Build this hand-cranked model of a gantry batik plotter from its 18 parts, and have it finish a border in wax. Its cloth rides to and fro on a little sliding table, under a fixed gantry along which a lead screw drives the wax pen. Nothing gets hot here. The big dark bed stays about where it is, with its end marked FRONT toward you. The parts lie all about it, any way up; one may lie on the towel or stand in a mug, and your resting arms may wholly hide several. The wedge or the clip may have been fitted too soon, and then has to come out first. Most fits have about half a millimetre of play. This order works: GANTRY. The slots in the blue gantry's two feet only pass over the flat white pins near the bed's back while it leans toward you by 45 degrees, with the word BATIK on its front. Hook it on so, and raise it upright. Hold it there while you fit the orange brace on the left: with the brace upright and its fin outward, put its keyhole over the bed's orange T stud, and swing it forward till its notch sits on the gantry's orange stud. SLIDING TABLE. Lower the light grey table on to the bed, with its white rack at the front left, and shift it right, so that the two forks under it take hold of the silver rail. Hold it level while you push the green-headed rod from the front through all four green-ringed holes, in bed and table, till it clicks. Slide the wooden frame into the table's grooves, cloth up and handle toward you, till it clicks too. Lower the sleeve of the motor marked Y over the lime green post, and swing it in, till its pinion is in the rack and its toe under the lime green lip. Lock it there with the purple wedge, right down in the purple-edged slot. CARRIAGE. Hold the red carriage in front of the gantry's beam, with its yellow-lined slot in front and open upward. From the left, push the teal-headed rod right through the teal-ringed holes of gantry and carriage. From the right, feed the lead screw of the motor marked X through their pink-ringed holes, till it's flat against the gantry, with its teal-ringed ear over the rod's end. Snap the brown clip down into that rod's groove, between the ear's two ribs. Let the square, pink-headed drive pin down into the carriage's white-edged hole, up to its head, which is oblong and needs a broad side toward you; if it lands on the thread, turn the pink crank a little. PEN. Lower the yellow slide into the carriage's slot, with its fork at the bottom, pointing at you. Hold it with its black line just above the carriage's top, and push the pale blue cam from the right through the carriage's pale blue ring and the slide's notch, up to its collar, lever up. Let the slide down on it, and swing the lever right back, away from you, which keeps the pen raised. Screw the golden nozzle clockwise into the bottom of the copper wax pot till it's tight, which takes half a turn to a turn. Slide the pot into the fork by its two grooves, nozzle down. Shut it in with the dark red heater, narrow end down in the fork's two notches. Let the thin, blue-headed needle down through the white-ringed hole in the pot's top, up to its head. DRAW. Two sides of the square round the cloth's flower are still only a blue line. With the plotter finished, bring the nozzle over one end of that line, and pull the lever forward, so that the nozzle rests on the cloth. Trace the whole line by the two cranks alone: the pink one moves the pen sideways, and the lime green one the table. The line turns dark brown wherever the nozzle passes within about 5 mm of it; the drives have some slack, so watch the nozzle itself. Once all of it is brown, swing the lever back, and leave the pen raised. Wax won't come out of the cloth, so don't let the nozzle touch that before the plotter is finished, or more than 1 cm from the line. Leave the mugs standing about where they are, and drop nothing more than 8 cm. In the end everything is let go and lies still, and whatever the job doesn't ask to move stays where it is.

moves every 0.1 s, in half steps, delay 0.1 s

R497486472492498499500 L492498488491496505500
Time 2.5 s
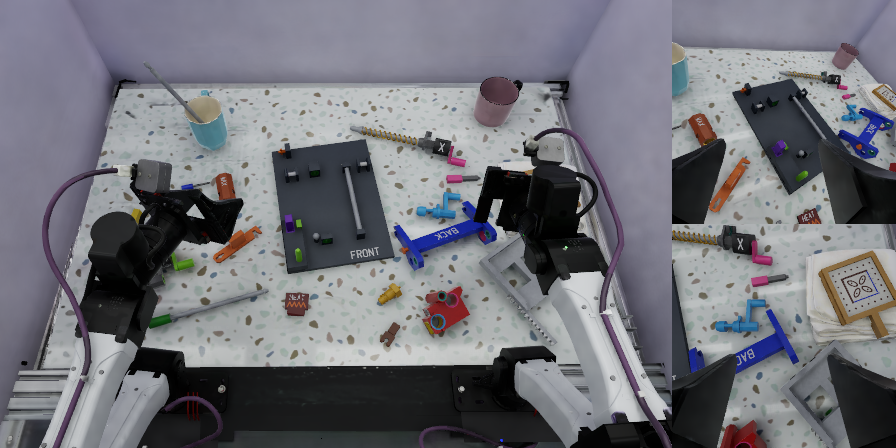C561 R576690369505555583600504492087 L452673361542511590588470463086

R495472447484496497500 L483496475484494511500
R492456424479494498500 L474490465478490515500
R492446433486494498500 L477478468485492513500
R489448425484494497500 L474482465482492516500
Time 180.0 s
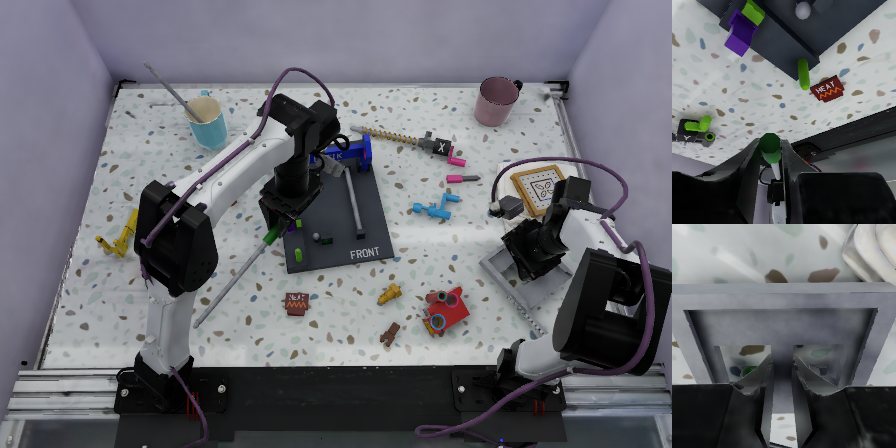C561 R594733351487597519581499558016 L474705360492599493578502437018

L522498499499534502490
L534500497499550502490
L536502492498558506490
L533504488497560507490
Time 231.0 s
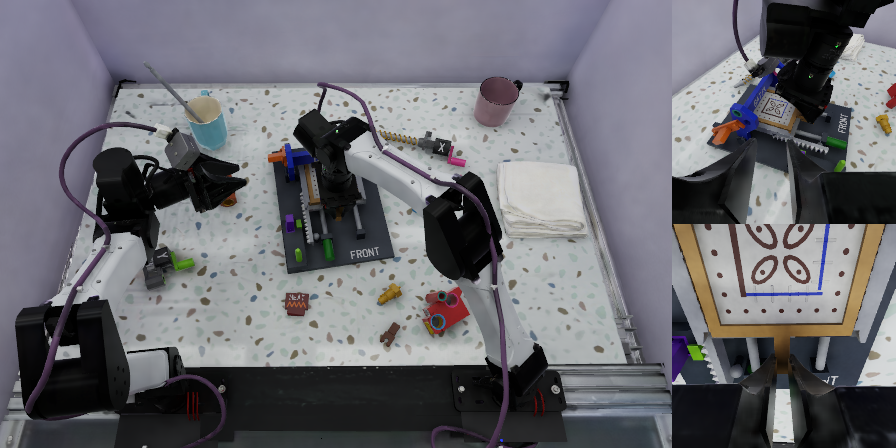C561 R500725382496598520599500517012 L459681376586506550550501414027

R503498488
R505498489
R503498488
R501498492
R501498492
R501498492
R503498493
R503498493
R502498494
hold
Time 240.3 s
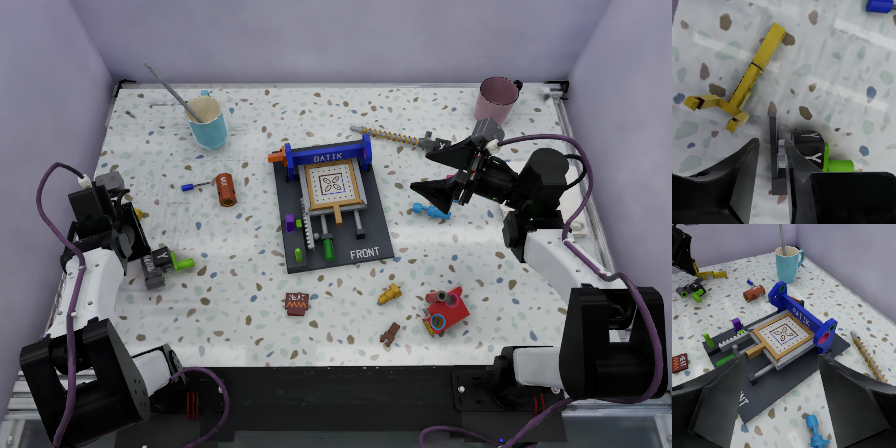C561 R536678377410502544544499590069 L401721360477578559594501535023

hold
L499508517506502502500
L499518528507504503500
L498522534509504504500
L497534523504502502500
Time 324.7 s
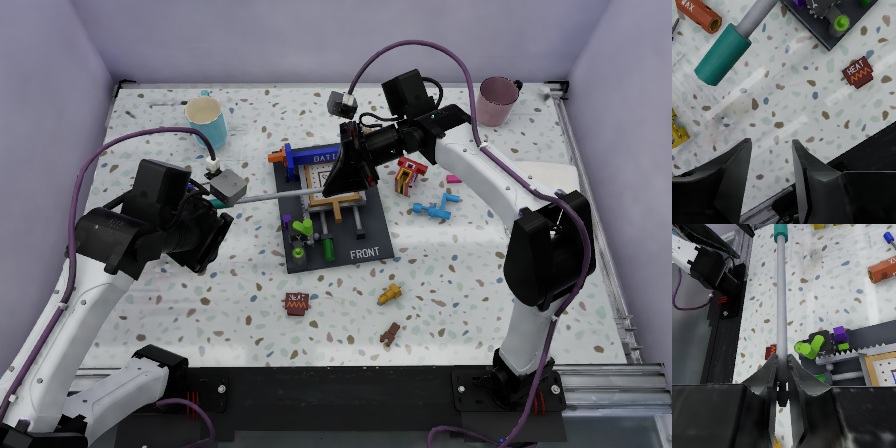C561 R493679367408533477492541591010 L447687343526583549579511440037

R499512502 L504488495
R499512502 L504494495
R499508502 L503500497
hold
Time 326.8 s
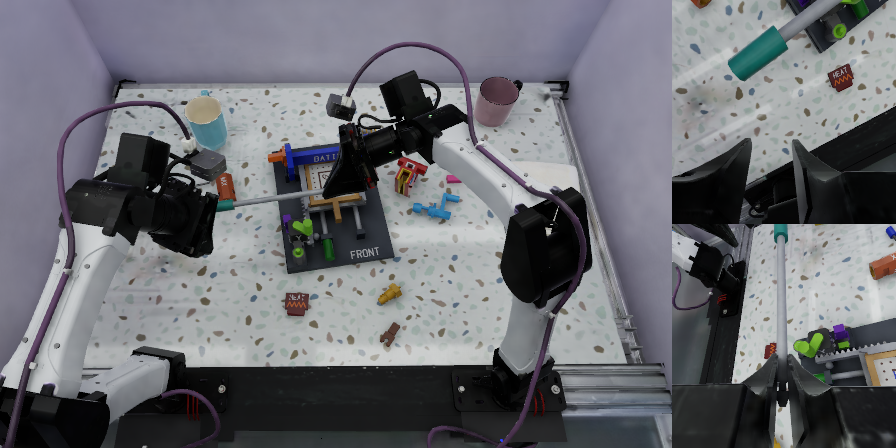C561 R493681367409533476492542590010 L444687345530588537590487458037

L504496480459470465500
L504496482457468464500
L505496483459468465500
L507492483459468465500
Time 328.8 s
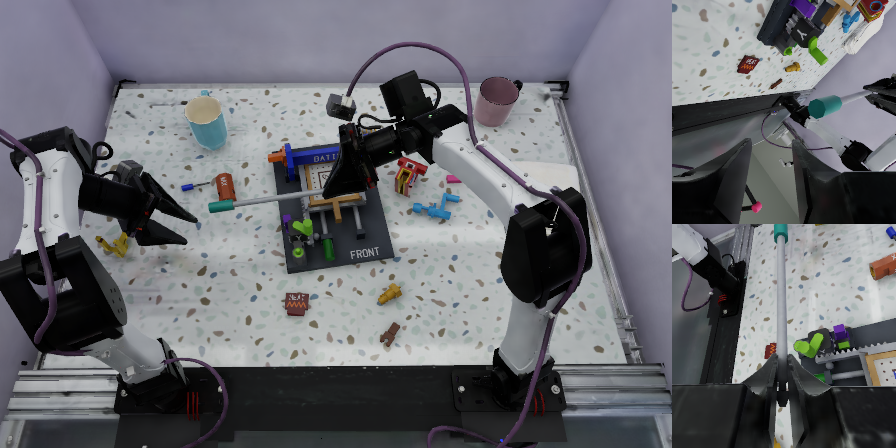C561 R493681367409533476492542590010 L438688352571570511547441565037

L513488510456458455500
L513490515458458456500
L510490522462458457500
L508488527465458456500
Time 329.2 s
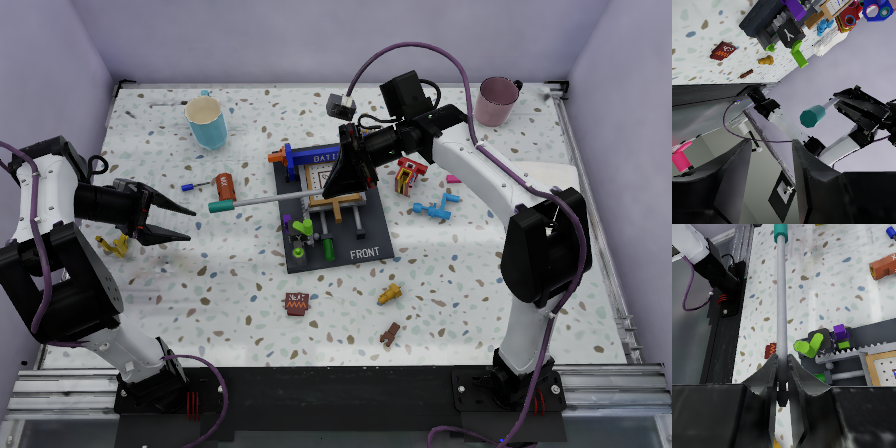C561 R493681367409533476492542590010 L438688355579560514525448581037

L508488532465458456500
L506490535465456456500
L505492539465458456500
L502492529472466464500
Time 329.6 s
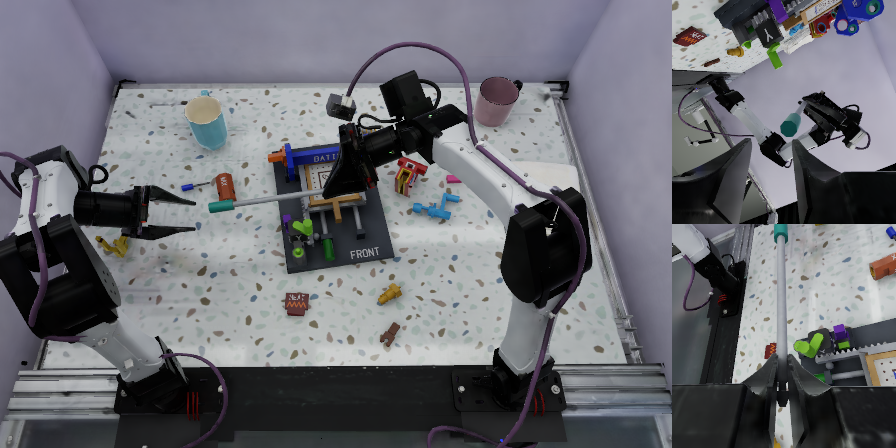C561 R493681367409533476492542590010 L438689360584550522500459591037

L511488520480476472500
L518484510487486479500
L523482501490492483500
L528480497493494486500
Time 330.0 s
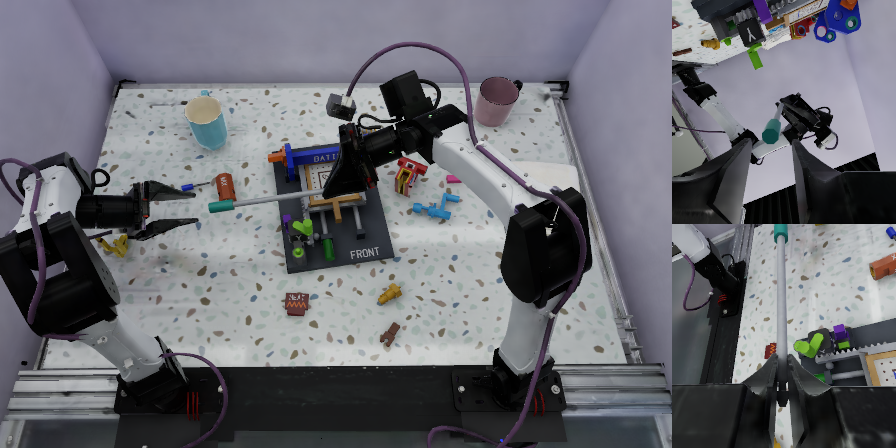C561 R493681367409533476492542590010 L438689363585547525492464593037

L530478491493496486500
L530478491495496487500
L528476490497498488500
L524480491497498488500
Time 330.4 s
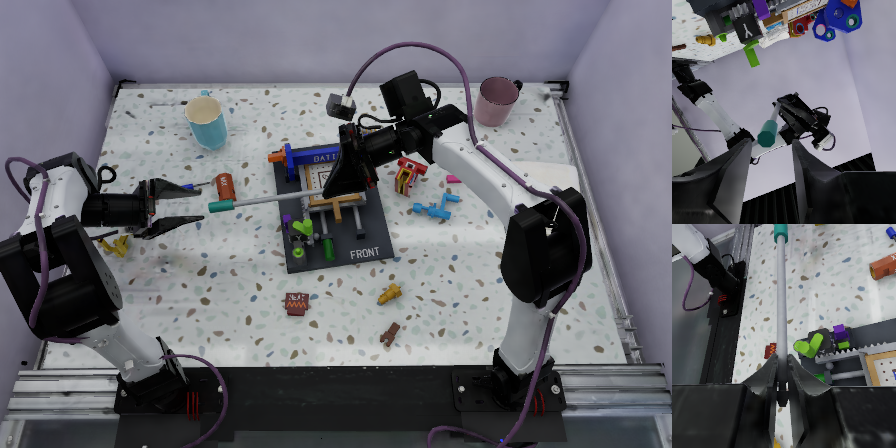C561 R493681367409533476492542590010 L441688363585546525492465593037

L517482490497498488500
L514484489497496488500
L512484488497498488500
L512484488497498488500
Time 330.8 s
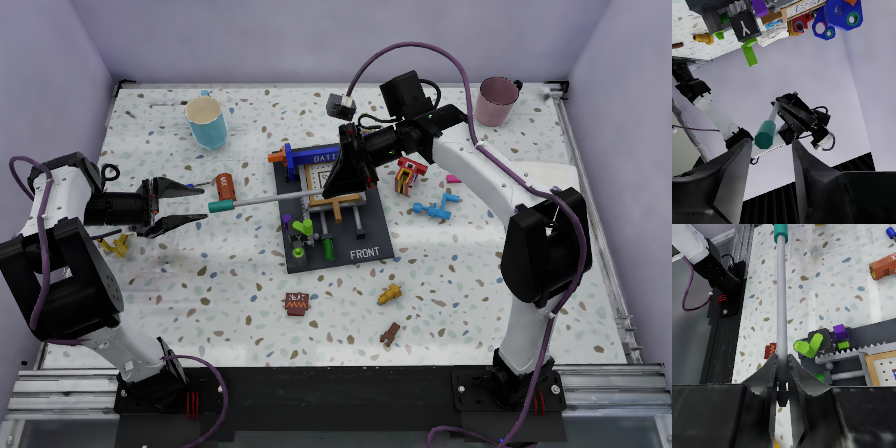C561 R493681367409533476492542590010 L442688364585546525491465593037

L512484488497498488500
L510486487496498489500
L508488491497500492500
L505492493
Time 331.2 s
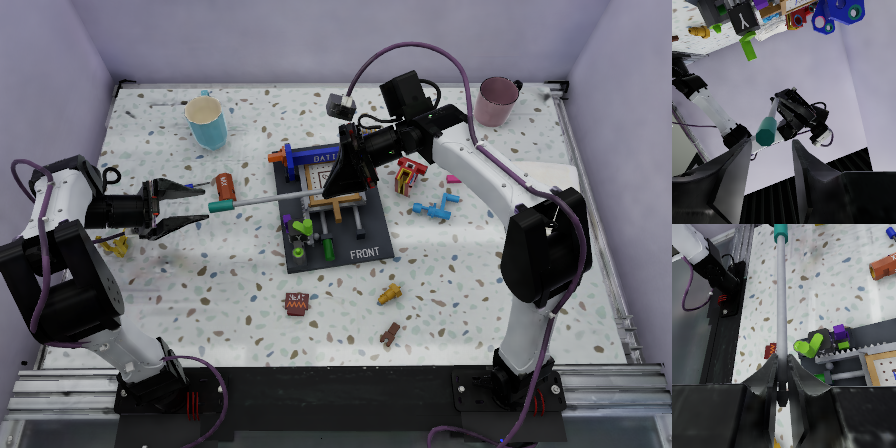C561 R493681367409533476492542590010 L443686363587542526489466593037

L503496497
hold
hold
hold
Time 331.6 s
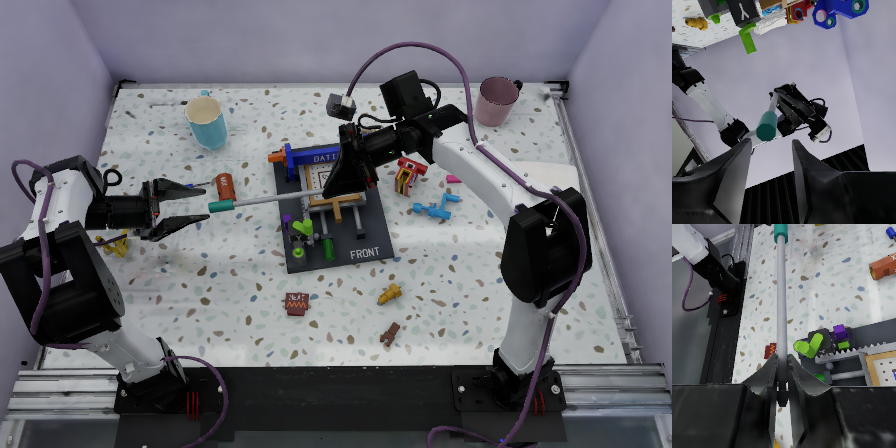C561 R493681367409533476492542590010 L444685362588541525488467594037

hold
L511508509502496501506
L523512517503492499506
L528514521504492500505
L524506519506492501500
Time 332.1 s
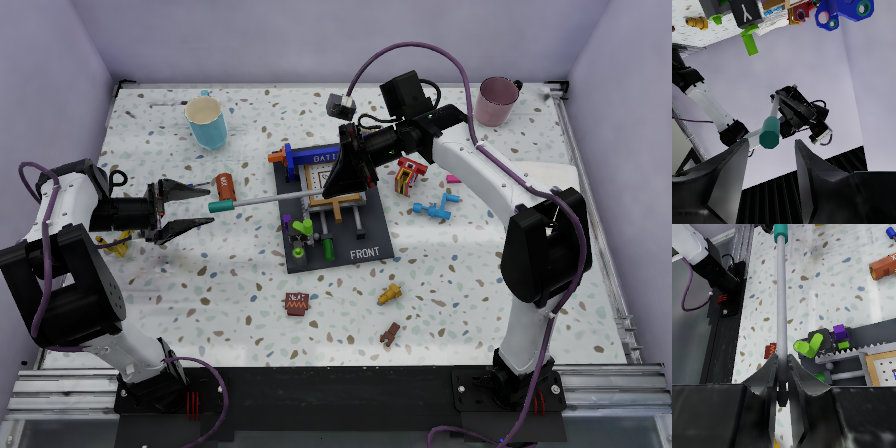C561 R493681367409533476492542590010 L448687362588541525488469594042

L517500521506494501500
L513500515504496500500
L515500511
L514500508
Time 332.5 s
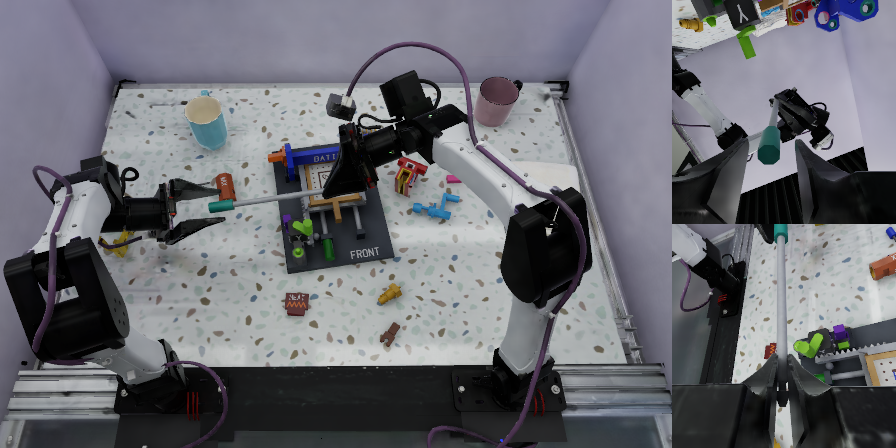C561 R493681367409533476492542590010 L451687363587541526487468594042

L515500505504500500500
L515500505
L508500506
L503500508
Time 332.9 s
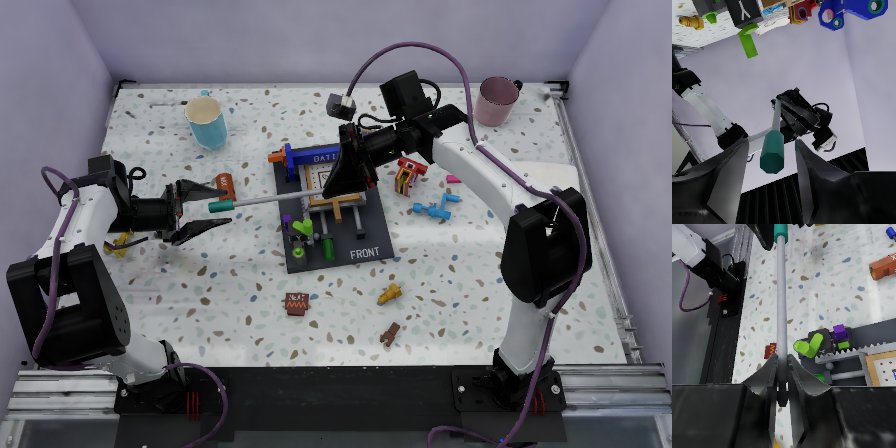C561 R493681367409533476492542590010 L454688362588541525488468594042

L499498508
L499498508
L499498508
L498498506
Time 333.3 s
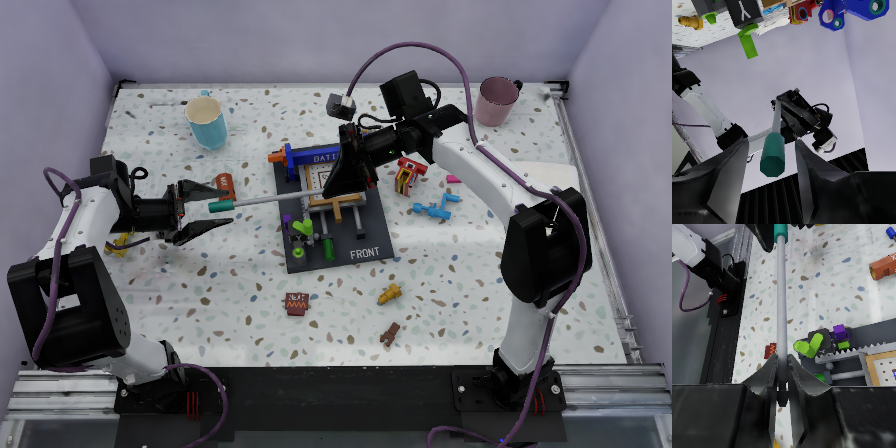C561 R493681367409533476492542590010 L453688362588540526487468594042

L498498506
hold
hold
hold
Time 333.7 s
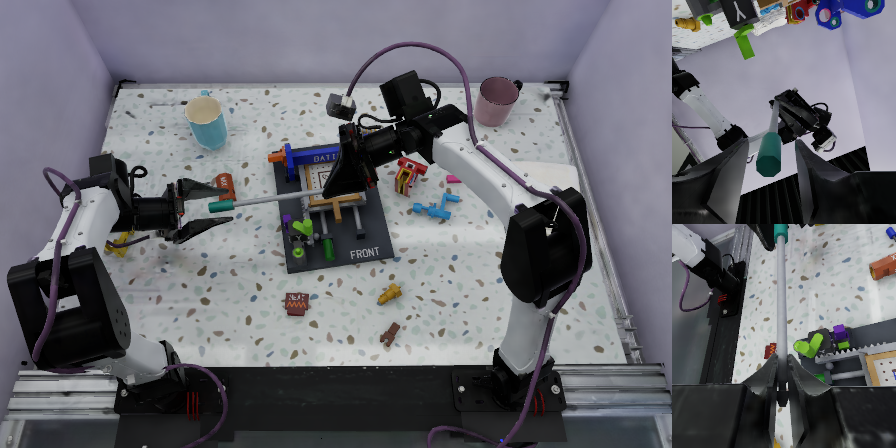C561 R493681367409533476492542590010 L453687363588540527487466593042

L500500500500500500460
L500500500500500500460
L500500500500500500469
L500500500500500500483
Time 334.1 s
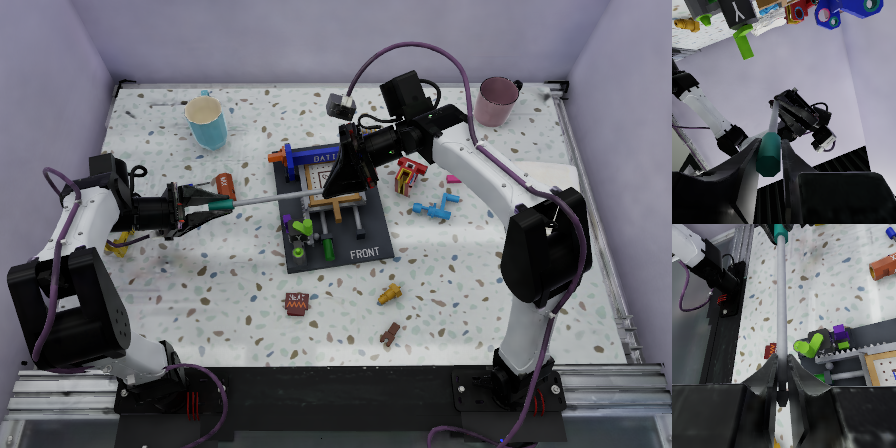C561 R493681367409533476492542590010 L453687363588540527487466593018

L500500500500500500483
L500500500500500500483
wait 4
R500500500498500499540
R500500500498500499540
R500500500498500499540
R500500500498500499512
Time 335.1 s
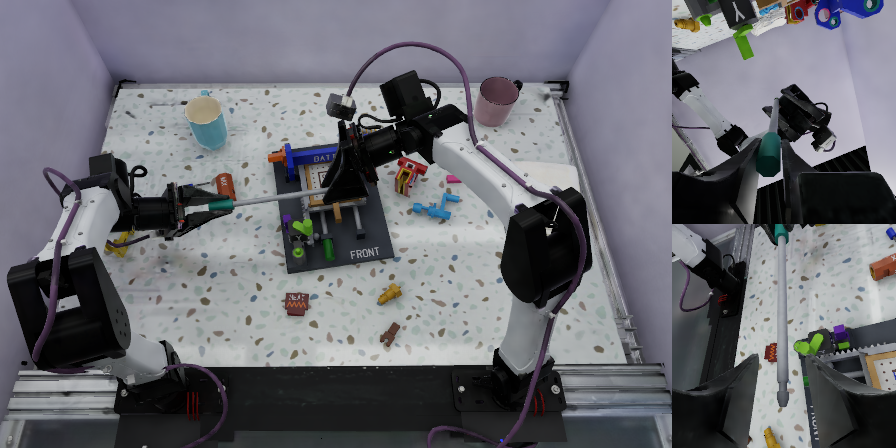C561 R493681367409533476491542590050 L453687363588540527487466593018

R500500500498500499508
hold
hold
hold
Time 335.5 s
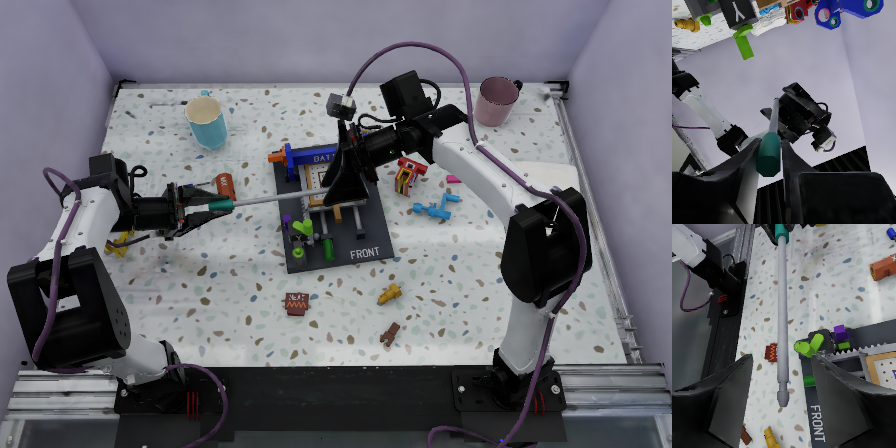C561 R493681367409533476491543590057 L453687363588540527487466593018

hold
R503504493496498498500
R506508485495496496500
R524486495496498498500
R541462507501498503500
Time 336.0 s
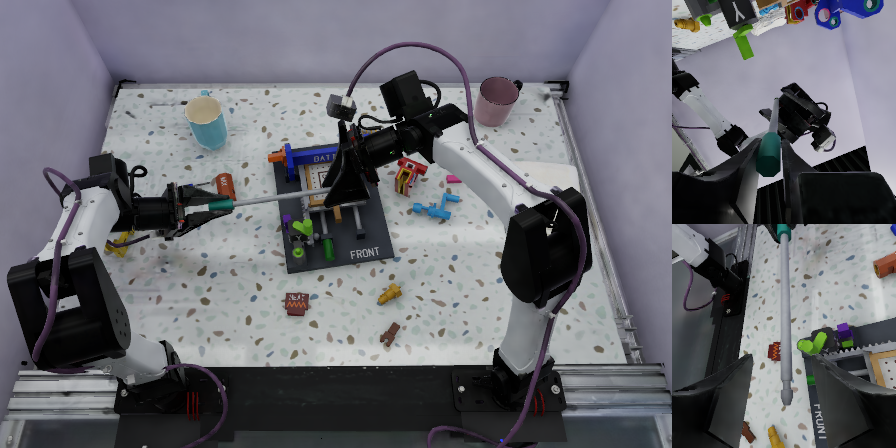C561 R495679366409533475491545589057 L453687363588540527487466593018

R540460513
R542462525505500504500
R537476529504500502500
R552488536504512495500 L500502496502502501490
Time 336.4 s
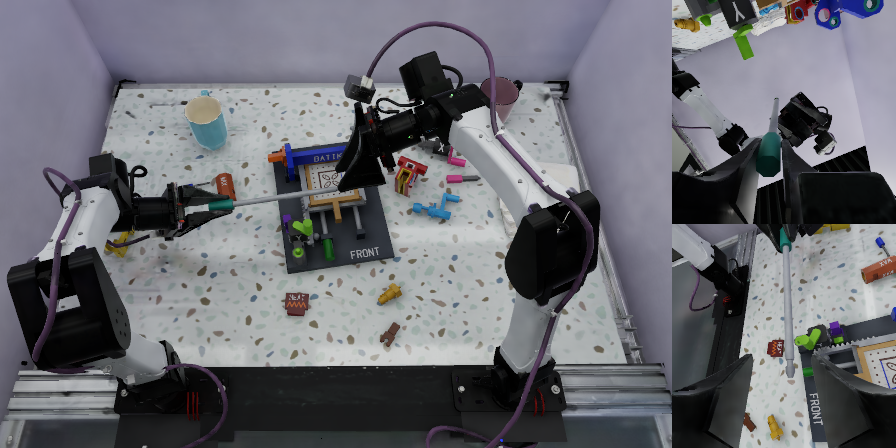C561 R501670370408531478492539592057 L453687363588540527487466593018

R569502541504524491500 L501502492506504502490
R559520526500524489500 L501502492506504502490
R553518514503526488500 L480498515511502505490
R546514509507528490500 L460496537519500506490
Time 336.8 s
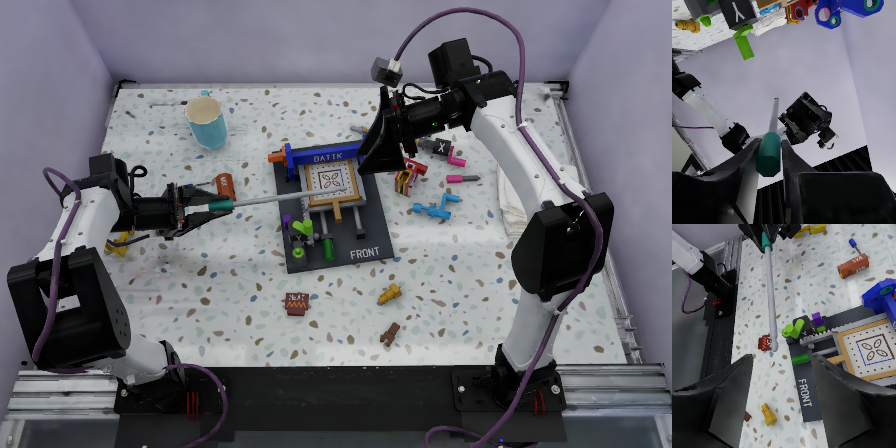C561 R510669375406533488502539592057 L453688363588540527488464593018

R550516515507534488500 L440492559523498508490
R541516522507530490500 L446494555521498507490
R539520530507532490500 L446504553523498508490
R535526530505532489500 L447512551525500509490
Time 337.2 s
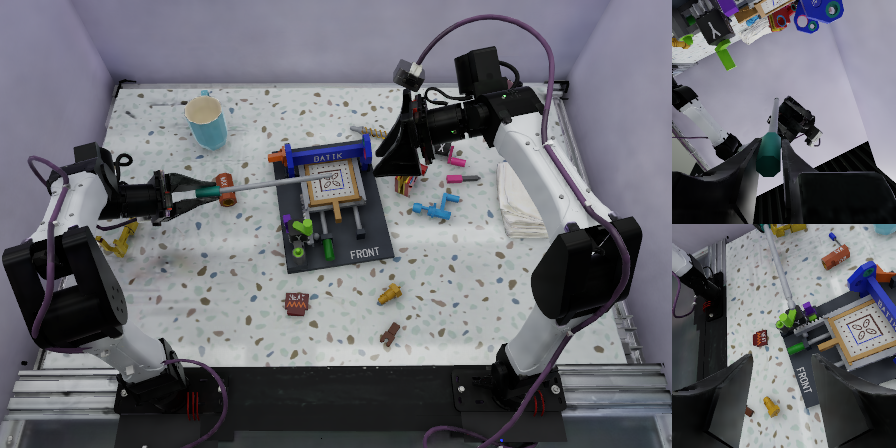C561 R516667375406535501514535593057 L446687371586540532487456589018

R540534528503538488500 L435518563528498510490
R534526528505532489500 L443516556525498509490
R535522530507536490500 L445520552526500509490
R534522532508538491500 L444522554528500510490
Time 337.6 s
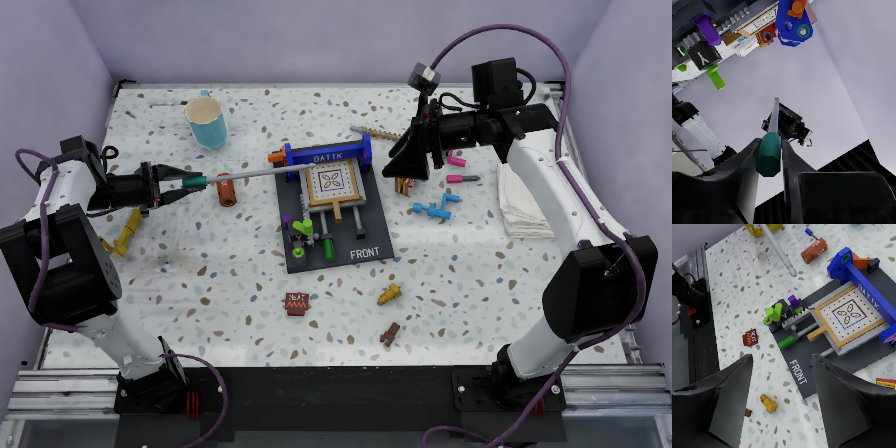C561 R521669376408537513526534590057 L438690378584540537487449585018

R538532532507542490500 L438526562530500511490
R539530535507546488500 L432534566530498511490
R540526539509548489500 L432536566531498509490
R539528541509548489500 L433536564533498510490
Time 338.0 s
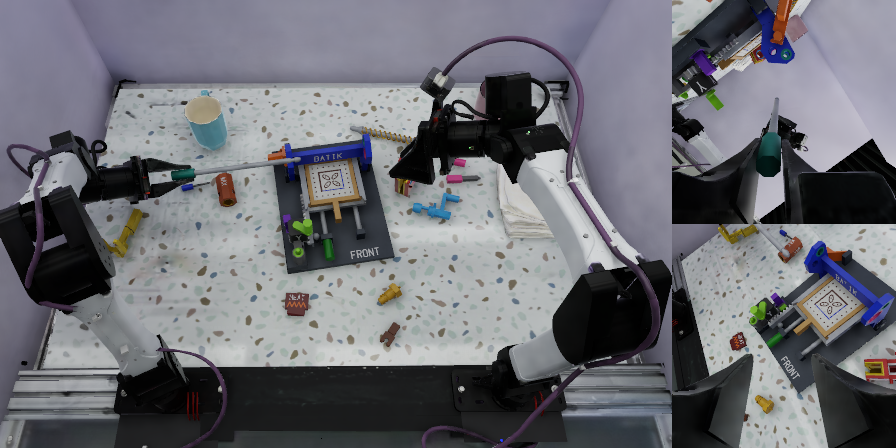C561 R526671376413540528542531585057 L430695387581540542488440579018

R535530539508548491500 L433540564531498509490
R533530540508546491500 L435544563528498510490
R529528539508546491500 L435546563526498509490
R534528541511552490500 L469546546520500504490
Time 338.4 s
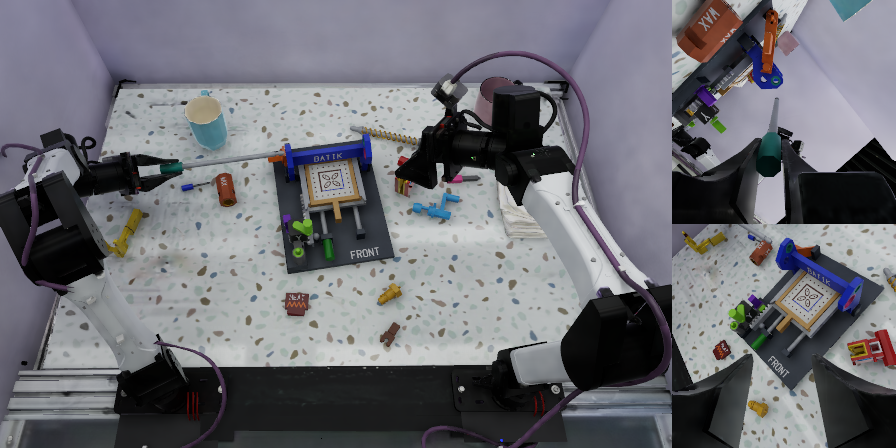C561 R530674378421542544558528577057 L421703396579539547489433573018

R539530541511558490500 L501546527513502501490
R539532541514564489500 L514528513509504500490
R540530544514566489500 L512518507
R541528546516568489500 L507508509
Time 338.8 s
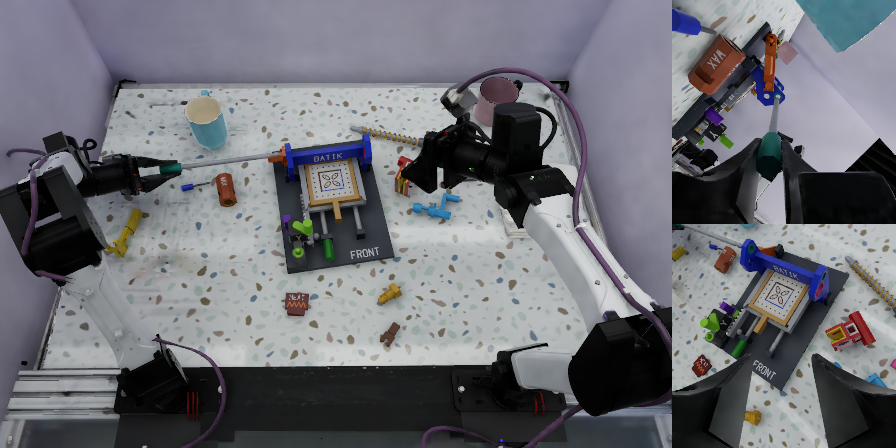C561 R534678380435544562575523562057 L420708398579538549490430570018

R543528547515570491500 L501506507
R544528545517570492500 L500508504
R543526543517572492500 L501508503
R543532543515572491500 L501508503
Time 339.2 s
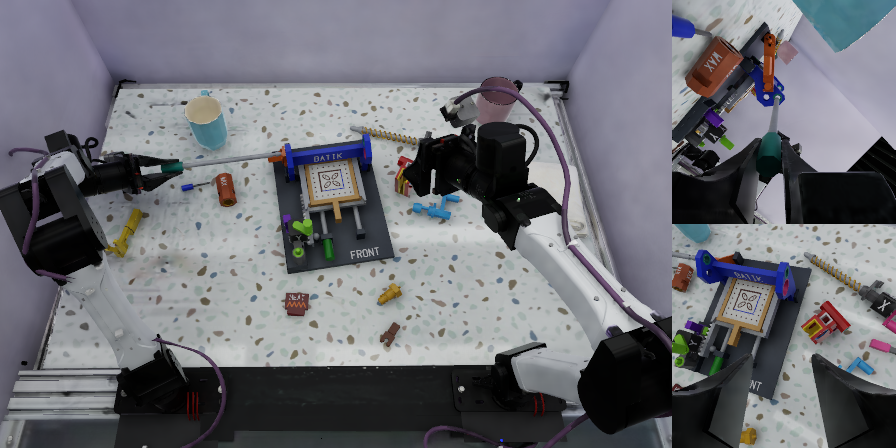C561 R537683383455545577589517542057 L420708399579537549490429569018

R540538544513572490500 L501506503
R541538542515572491500
R540544537515572491500
R535536535517572492500
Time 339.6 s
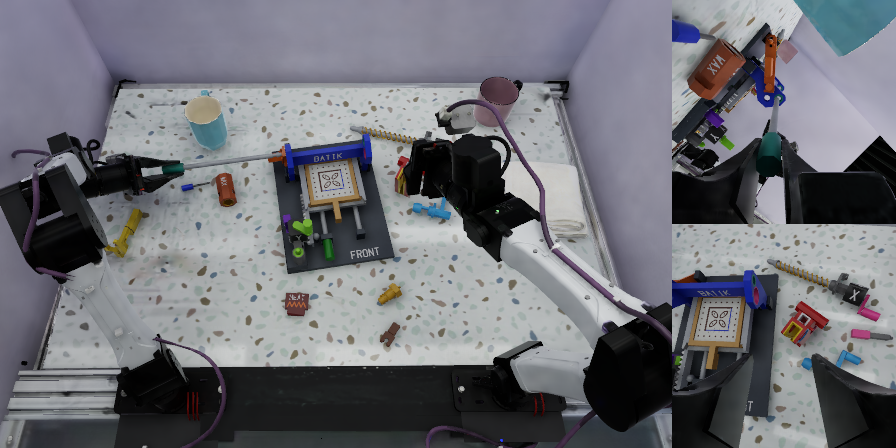C561 R539688386478544587598511519057 L421709399579536549490429570018

R531520535519574495500
R525516533519574495500
R522520529519576495500
R517526521519576491500
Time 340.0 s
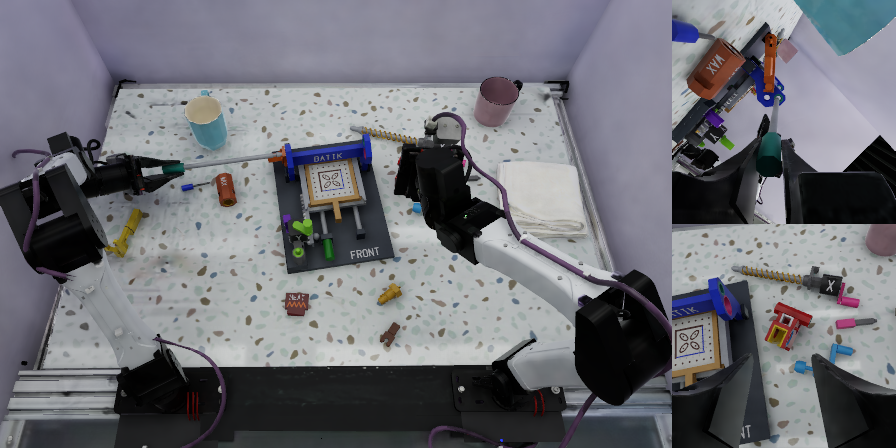C561 R539695389504542591600505493057 L421709399580536549490429570018

R513532515518576488500
R493532517517566490500
R480526520519554491500
R478518516519544491500
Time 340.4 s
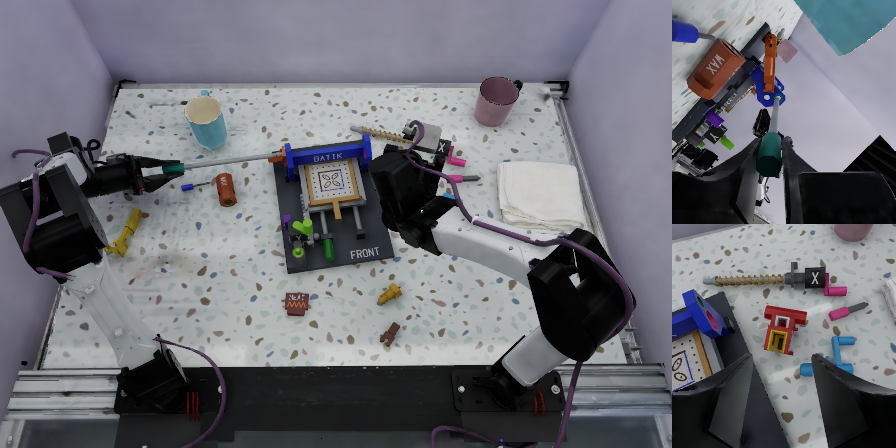C561 R534701393527538588595502470057 L421709399580536549490429570018

R501516518517536492500 L499496502
R521516518513532490500 L500496500
R535516520511528490500 L500496500
R535516520509524489500 L501496498
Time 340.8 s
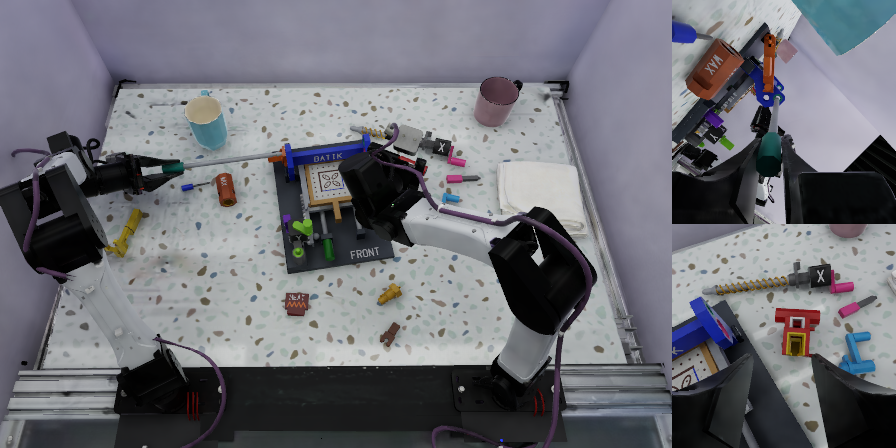C561 R531704396534536587593503462057 L421708399579536549490429569018

R536514518508522491500 L501496498
R530510511508518491500 L501496498
R523508501510516491500 L501496498
R519508495508514491500 L501496498
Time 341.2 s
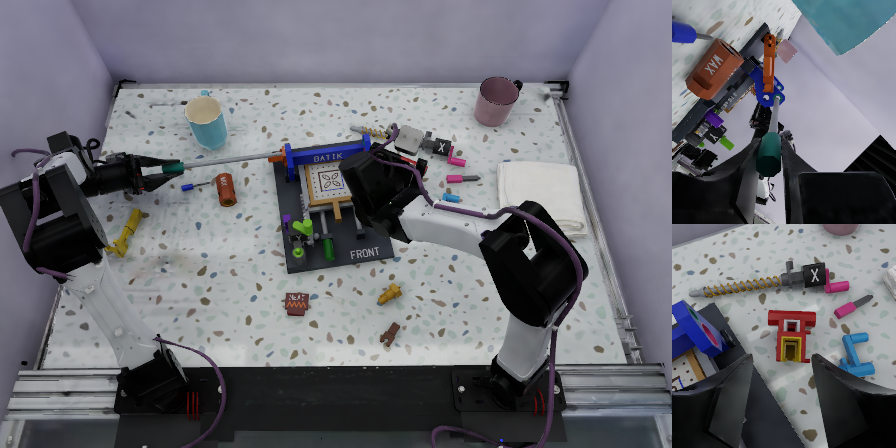C561 R532706397537535586591502460057 L421708399579536549490429569018

R521516492507514490500 L501496498
R523520488505514489500 L500496500
R524520489505514489500 L500496500
R526518490505514489500 L500496500
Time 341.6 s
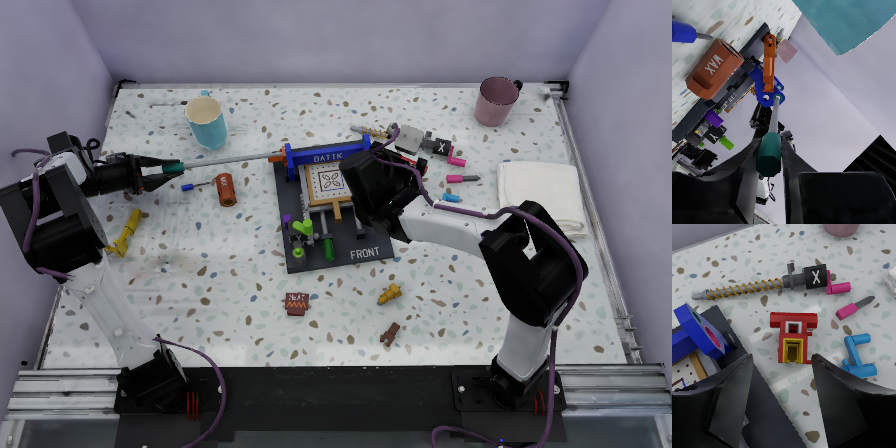C561 R532706398537535586591502459057 L421708399580536549490429570018

R526518490505514489500 L500496500
R526520490505514489500
R526520490505514489500
R524516491505514489500
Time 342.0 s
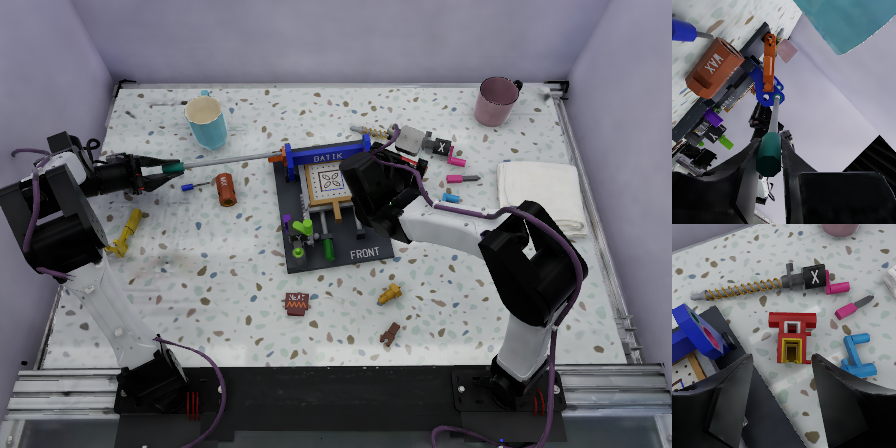C561 R533708397539535585591501458057 L421708399580536549490429570018

R516506494504510491500
R510494498504508495500
R503492497503504497500
R501494498
